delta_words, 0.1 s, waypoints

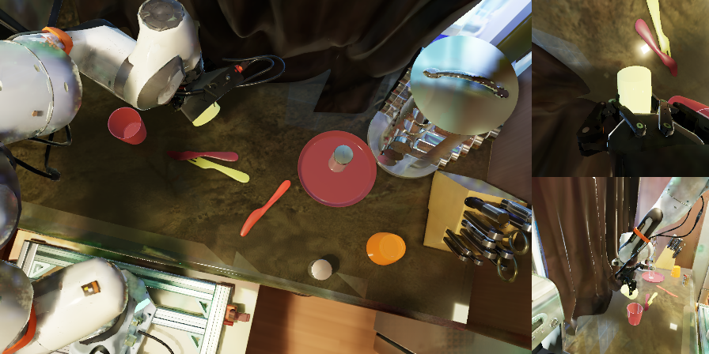R -166 953 383, -2 100 -1, -74 -2 -67, 65. Camera 1024, 0 98 20, 100 0 0

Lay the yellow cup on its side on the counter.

R right 13 up 3 near 6 tipnear 8 ccw 3 tipright 9 close 40
